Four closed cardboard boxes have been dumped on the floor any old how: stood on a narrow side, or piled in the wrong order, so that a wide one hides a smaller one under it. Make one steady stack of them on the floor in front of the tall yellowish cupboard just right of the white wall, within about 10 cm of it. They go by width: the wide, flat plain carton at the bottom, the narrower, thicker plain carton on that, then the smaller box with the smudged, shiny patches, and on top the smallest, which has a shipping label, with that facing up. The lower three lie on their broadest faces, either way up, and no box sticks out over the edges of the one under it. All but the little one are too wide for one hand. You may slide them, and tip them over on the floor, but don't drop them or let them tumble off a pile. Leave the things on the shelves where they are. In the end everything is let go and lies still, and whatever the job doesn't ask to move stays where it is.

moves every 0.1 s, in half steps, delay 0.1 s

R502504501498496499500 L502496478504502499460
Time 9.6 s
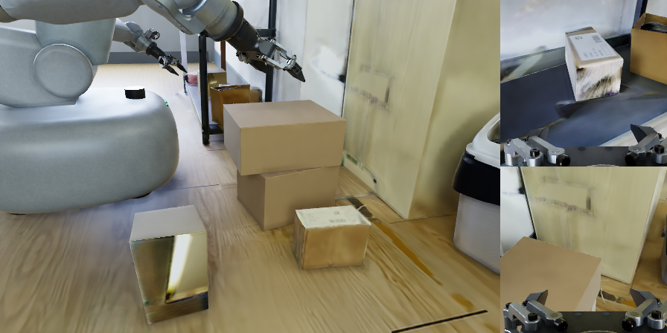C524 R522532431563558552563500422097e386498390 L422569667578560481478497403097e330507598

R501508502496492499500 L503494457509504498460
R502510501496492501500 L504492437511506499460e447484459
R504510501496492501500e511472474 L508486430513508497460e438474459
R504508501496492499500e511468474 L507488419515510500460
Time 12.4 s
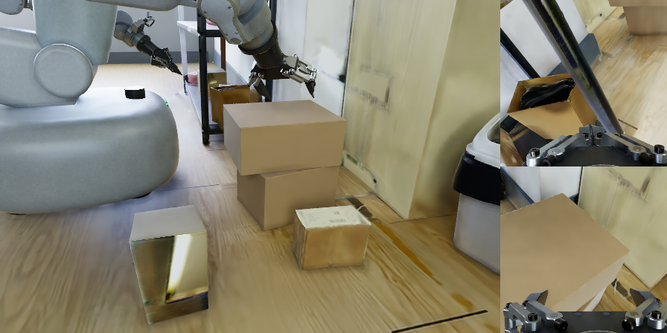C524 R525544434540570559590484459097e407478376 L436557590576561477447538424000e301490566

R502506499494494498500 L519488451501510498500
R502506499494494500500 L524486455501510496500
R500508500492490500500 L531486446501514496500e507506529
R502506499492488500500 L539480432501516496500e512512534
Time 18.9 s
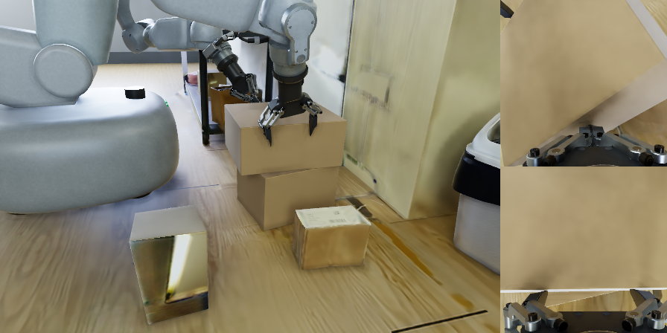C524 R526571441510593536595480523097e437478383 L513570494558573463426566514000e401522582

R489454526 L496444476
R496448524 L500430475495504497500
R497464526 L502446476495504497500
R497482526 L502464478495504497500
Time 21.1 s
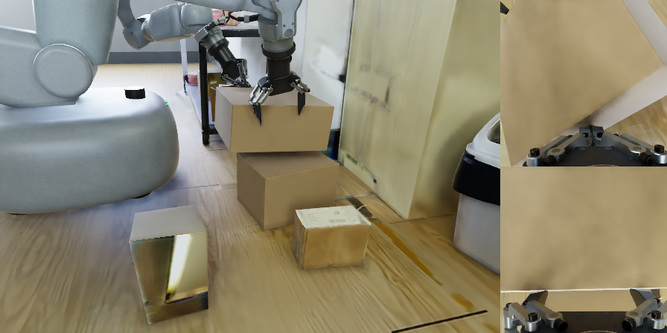C524 R519562455509593535595481526097e437477383 L504561508558576471424563514000e396520592

R470492581502492499500 L472478534502496499500e453512498
R472496582502492499500 L472482534502496499500
R470500589502492501500 L472486542502494499500
R469500585504492501500 L478488538502494501500e456508501
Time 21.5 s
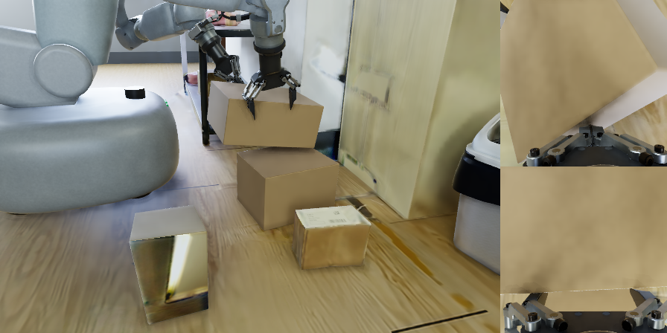C524 R515563467509594533594481529097e439481386 L498561519558578478422562512000e388521595

R474506584504492499500 L480492538502496499500e453512490
R473512586502494499500 L477496540502496499500
R472510584504494501500 L480498536502496501500
R472518582504492501500 L483506533502494501500e458506493
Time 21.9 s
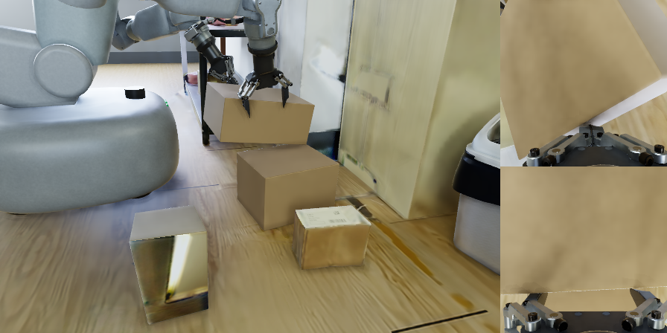C524 R512565478509594533593480531098e442487391 L494564531558580485420560511000e379521596

R475528580502492501500 L481516534502494499500e448508484
R473526570503492503500e519524530 L480516522
R475536564503494503500e515524529 L487522517500498500500
R479544563504494501500 L491532518501496498500
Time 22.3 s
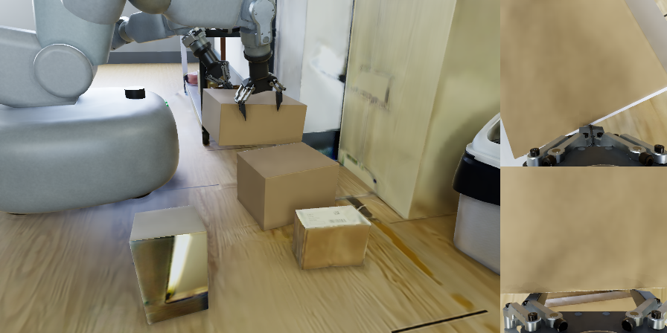C524 R510571487509594532592480534098e445492396 L490569539558581490420559509000e371521596

R475540557504494501500 L488534513e465510476
R478544552504494501500 L490540508502498501500e465512466
R483556549504494501500 L495548505500496500500
R477556548503494503500 L491550504500496500500
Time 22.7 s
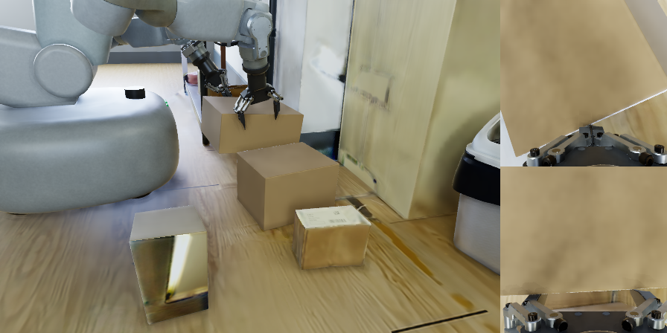C524 R509582493509594532591479536098e446496401 L488579545558582495419558508000e366522593

R477556548503496503500 L491550504500496500500
R480558551504496501500 L495552505500496500500
R479554548503494503500 L493550502e483510469
R480554546503494503500e492538539 L494550498499498502500e482510464
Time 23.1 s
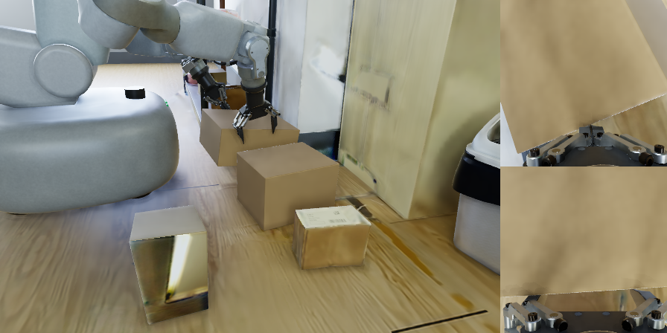C524 R507594498509595531591480537098e445502407 L485591549556583498418556507000e363522591

R483550543504496501500e490536539 L499546498
R480546544506496502500 L499542498500498500500
R484522537504496501500 L501522490
R484518529 L505514483
